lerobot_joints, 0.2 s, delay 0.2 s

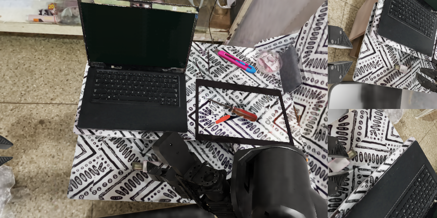R joints 10 -29 35 -137 -39 71 -25, 268 -28 104, 40 36 -85, 66 -75 -1, 28. L joints -35 95 -68 -111 35 -1 -46, 301 311 193, 8 -57 -82, -99 -14 0, 25. Camera 156 29 685, 41 -15 -90, -12 -99 11
{"right_j1.pos": 9.5, "right_j2.pos": -29.4, "right_j3.pos": 35.1, "right_j4.pos": -136.7, "right_j5.pos": -39.4, "right_j6.pos": 71.1, "right_j7.pos": -24.8, "right_grip.pos": 26, "left_j1.pos": -35.3, "left_j2.pos": 95.4, "left_j3.pos": -68.0, "left_j4.pos": -110.8, "left_j5.pos": 34.5, "left_j6.pos": -0.9, "left_j7.pos": -46.0, "left_grip.pos": 24}

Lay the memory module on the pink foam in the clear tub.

{"right_j1.pos": -6.7, "right_j2.pos": -37.9, "right_j3.pos": 48.7, "right_j4.pos": -131.8, "right_j5.pos": -35.0, "right_j6.pos": 68.2, "right_j7.pos": -7.6, "right_grip.pos": 32, "left_j1.pos": -35.3, "left_j2.pos": 95.4, "left_j3.pos": -68.0, "left_j4.pos": -110.8, "left_j5.pos": 34.5, "left_j6.pos": -0.9, "left_j7.pos": -46.0, "left_grip.pos": 24}
